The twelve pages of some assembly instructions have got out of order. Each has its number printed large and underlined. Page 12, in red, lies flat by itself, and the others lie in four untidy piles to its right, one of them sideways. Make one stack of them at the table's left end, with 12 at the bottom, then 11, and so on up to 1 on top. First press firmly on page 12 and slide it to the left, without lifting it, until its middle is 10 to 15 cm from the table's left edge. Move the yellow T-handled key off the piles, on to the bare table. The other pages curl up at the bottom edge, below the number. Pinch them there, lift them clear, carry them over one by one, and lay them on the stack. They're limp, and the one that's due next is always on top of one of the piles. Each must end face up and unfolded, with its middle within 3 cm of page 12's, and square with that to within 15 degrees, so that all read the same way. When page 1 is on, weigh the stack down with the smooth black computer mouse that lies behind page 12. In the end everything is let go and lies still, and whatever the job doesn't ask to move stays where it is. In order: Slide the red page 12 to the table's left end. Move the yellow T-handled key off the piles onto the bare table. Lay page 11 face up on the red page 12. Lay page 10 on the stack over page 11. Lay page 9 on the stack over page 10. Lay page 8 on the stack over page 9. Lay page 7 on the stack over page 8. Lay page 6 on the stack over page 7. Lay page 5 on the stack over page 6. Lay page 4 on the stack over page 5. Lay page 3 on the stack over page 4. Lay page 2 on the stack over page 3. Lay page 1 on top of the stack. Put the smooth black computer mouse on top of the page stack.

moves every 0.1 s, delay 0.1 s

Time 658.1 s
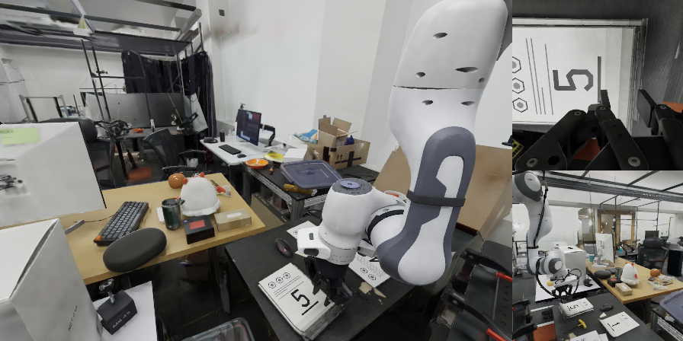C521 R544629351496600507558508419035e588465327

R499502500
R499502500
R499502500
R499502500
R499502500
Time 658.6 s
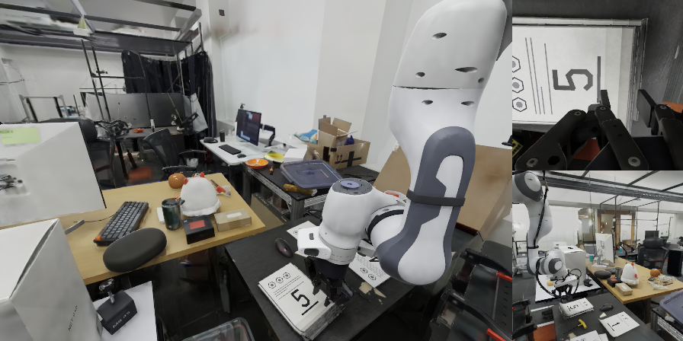C521 R544629350496600507558508419035e588465327

R499502500
R499502500
R500502504500501500500e499502502
R506503513500506500500e502502509
R514503528499513500500e507502519
R524504544498521500500e513503531
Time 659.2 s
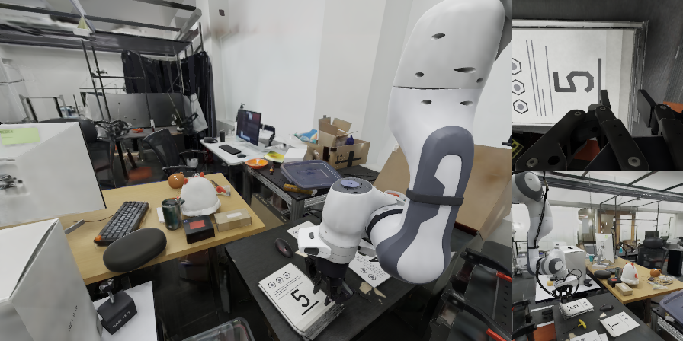C521 R545629352496600507557508418035e589465329

R535504558497530500500e521503542
R545504568496537501500e529503549
R555504573496542501500e537502554
R564503575495546501500e544502555
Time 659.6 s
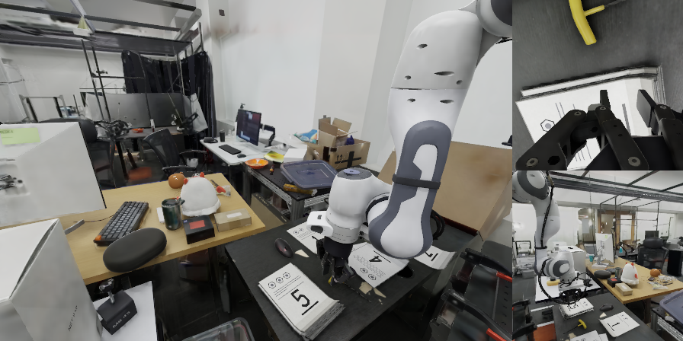C521 R557630370498600505532506405035e596466341

R572503574495550501500e552502554
R579502570495552501500e558502550
R584502564494553502500e563501545
R587501556494552502500e566501539
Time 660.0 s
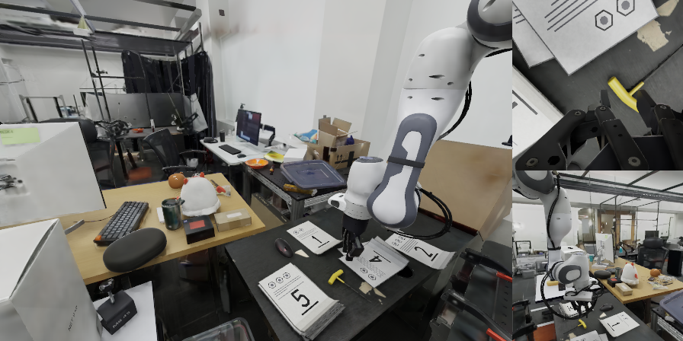C521 R582631394499600501484501401035e612466357

R587500548494551502500e567500532
R584499539495549502500e565500524
R578499531496545503500e561500517
R569498523496541503500e554499511
